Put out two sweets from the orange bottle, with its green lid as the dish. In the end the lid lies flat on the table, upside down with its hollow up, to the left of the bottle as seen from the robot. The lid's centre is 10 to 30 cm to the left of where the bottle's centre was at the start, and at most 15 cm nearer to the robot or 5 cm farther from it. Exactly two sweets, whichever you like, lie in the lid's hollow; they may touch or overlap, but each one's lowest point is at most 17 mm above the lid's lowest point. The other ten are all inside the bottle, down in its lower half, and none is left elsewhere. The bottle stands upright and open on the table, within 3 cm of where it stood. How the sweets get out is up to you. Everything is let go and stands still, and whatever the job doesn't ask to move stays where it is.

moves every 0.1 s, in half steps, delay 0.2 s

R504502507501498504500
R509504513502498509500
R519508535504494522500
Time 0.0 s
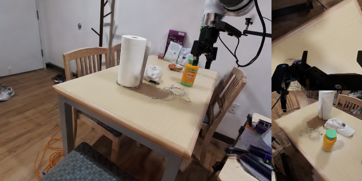C526 R579545423496595470414481452088e670435376

R529512550506492535500
R545514569509488548500
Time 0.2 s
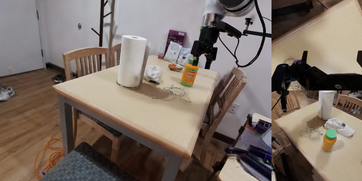C526 R579546425494596471415480451088e670435376

R554514578513486556500
R560512582518486559500
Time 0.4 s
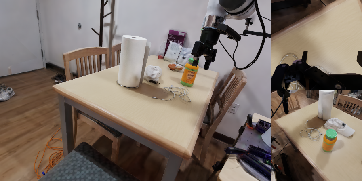C526 R580547429488595472418474449088e671435376

R562510580520486562500
R560510580524486561500
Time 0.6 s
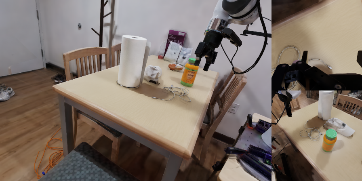C526 R584549436476593473423465446088e675435375

R558510581526486560500
R557510583529486558500
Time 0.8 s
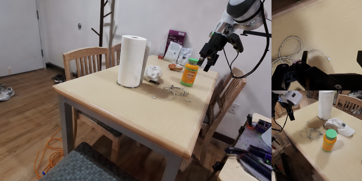C526 R590550444460589477433455441088e679436375

R553510584529486556500
R550510587532488555500
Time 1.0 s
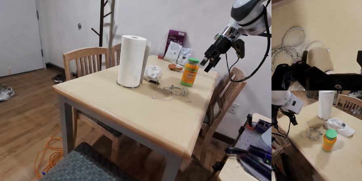C526 R594551449451585480439450438088e681436376

R550514594532488553500
R551520598536490550500
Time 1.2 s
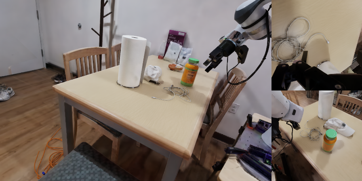C526 R598552455439578484449446433088e683436378

R550520602536490548500
R549518610537490546500
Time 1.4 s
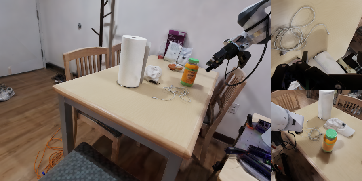C526 R604554463427567490460445427088e684436382

R550518616539492545500
R552522623540494541500
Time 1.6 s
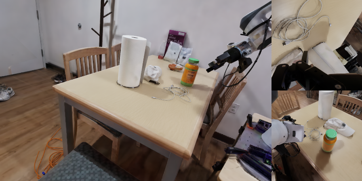C526 R607554467420560493466446423088e682436386

R553530626543494538500
R555538626544496536500
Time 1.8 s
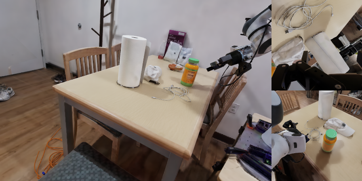C526 R611554474413549498473448419088e676437393

R558544625544496534500
R556548622544498534500
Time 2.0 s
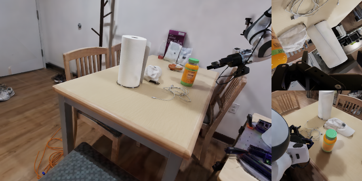C526 R614554482408538503478454414088e665439402

R551546619544500536500
R542540614545502538500
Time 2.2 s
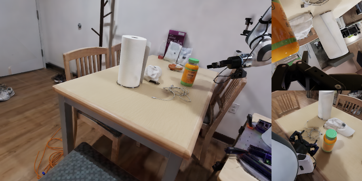C526 R620556493404526509482464408088e654446417

R537532611548504541500
R522522598548506541500
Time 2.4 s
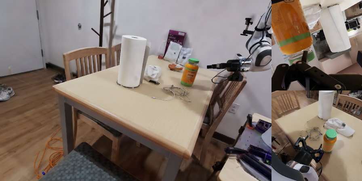C526 R624558501402516513483472405088e651454429

R508514586549508539500
R494506563542508533500
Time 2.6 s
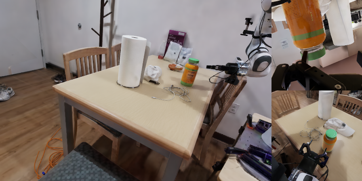C526 R626560508401505516483481403088e652462438

R485498546536508527500
R483492529527504520500
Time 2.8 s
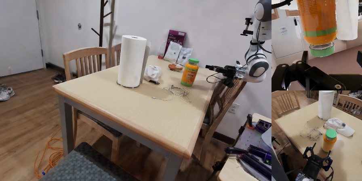C526 R626561512402497519482487402088e653468443

R488488519521504514500
R496486515514502510500
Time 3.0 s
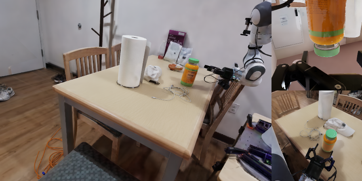C526 R624563515403488521480494402088e654473446

R501486511510502507500e494514507
R504486509509500505500e494512507
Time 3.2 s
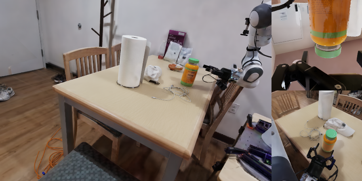C526 R624563516403486521480496402088e654474447

R504490507507500504500
R503492505508500502500
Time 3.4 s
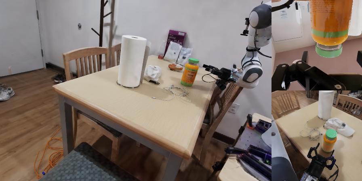C526 R623562516403485521479497402088e653474447

R501496504
hold
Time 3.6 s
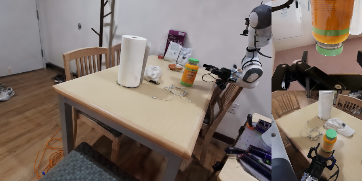C526 R624561517404483521479498402088e653475448

hold
hold
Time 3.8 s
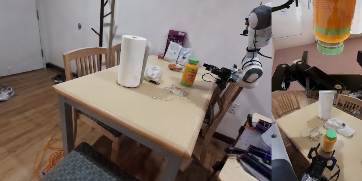C526 R624561517404483521479500402088e653475448

hold
hold
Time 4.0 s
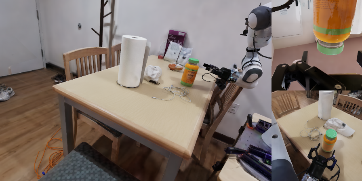C526 R624561517404483521479500402088e653476448

hold
hold
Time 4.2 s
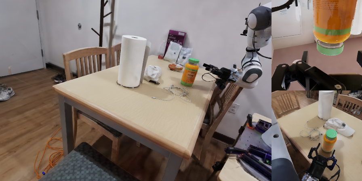C526 R624561517404483520479500402088e653476448

hold
R469492499
R438484499
R408480502
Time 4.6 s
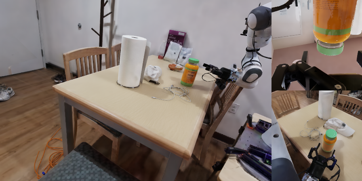C526 R624561517404483520479500402088e652476448

R390476506
R399478510
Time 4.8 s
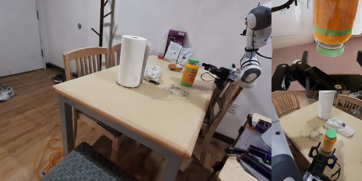C526 R618560517404482519480501402088e650476447

R416476511494504498500
R445478511492504498500e477470472
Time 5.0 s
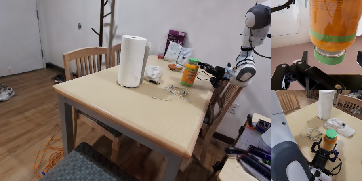C526 R609559518403481518481503402088e646475446

R468482511490506497500e482476476
R485488508490506497500
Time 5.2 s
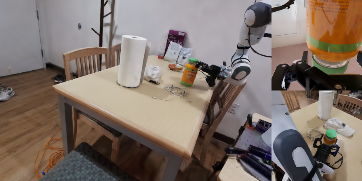C526 R604558518403481517482504402088e644474444

R496492505490506497500
R501494502490506497500
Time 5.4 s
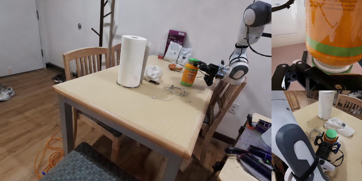C526 R602557519403481517482504402088e643474444

R503494503490506497500
R503494503490504497500
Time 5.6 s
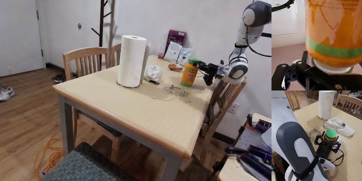C526 R601557519403481518481504402088e642474443

R501494504490504497500
R499492502492504498500
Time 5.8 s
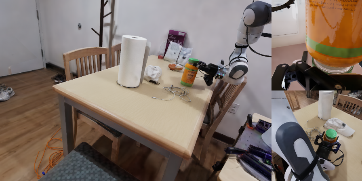C526 R602558519403482518481503402088e642473443

R498492499
R498494499
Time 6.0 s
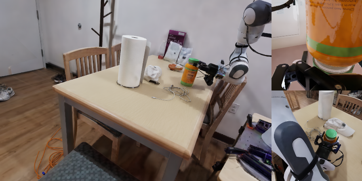C526 R602557519403483520480501402088e642472443

hold
hold
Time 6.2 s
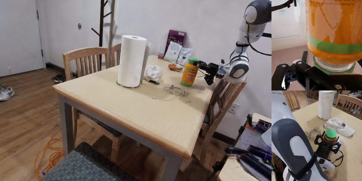C526 R602556519404483521479500402088e642471442

R500504500
R498504499
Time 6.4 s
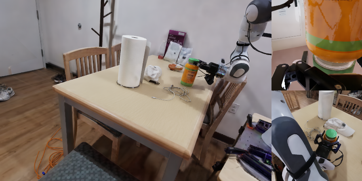C526 R602556519404483521479500402088e642470441

R498504499
R498504501502498501460
R499504502502498501460
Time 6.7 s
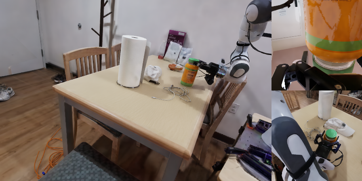C526 R602556519404483521479499402088e642470441

R501504502502500501460
R501504502502500501460
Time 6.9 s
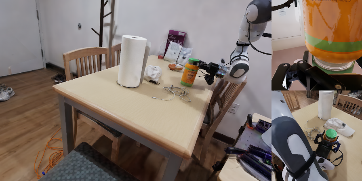C526 R602556519404483521479499402075e642470441

R501494502502500501460
R501484502502500501460e487498494
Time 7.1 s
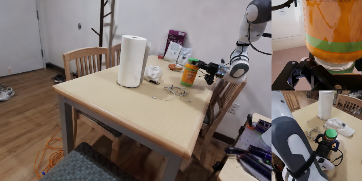C526 R602556519404483521479499402068e642470441

R504468501502500501460e487488486
R505454497
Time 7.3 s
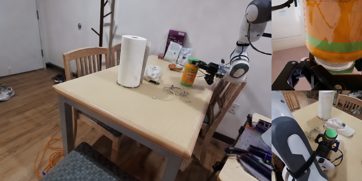C526 R602556519404483521479499402068e642470441

R513446483
R525440470
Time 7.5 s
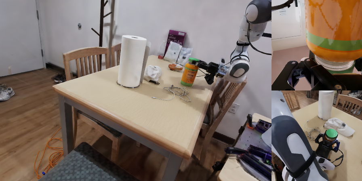C526 R602555520404484521479500402068e642470441

R543446446491498502490
R555452424485496500490
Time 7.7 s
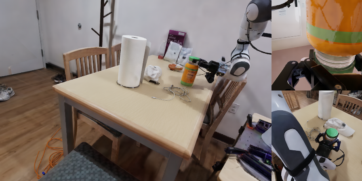C526 R602553520404484521479501402068e641469440

R563464404463494500490
R563472391444492500490
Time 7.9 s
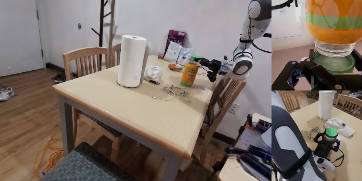C526 R606550517403486521479499402068e643465437

R552480386416492503490
R540486384395492503490
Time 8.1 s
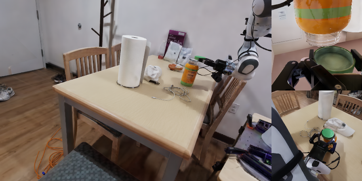C526 R610550512403488521480492402068e644462435

R520500389378496504490
R505510391370498504490
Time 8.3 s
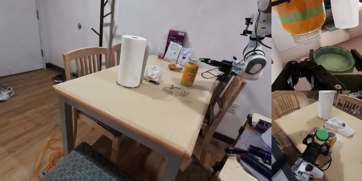C526 R616550503402494521483465408068e647457431

R486530396365502507490
R475546399363506506490
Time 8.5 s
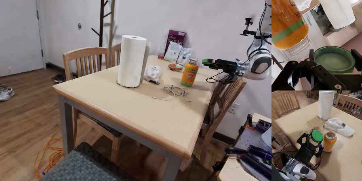C526 R617552496402500521483438423068e649453426

R468558409363512506490
R463566419363514506490
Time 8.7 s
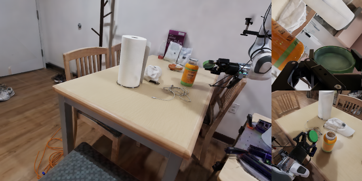C526 R616556490403507521483415449068e650450422

R464566438363520506490
R468568453363524506490
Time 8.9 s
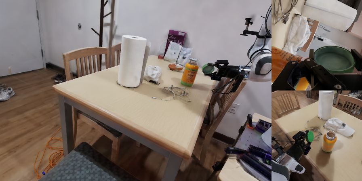C526 R613562483403514521483403482068e650448420

R477570472363530504490
R485572485365534505490e485506502
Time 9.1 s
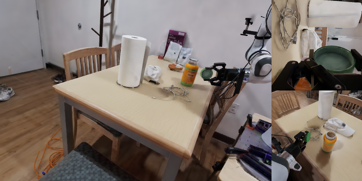C526 R611568479404520520483403516068e649448419

R493574494367540505490
R499576498367542505490
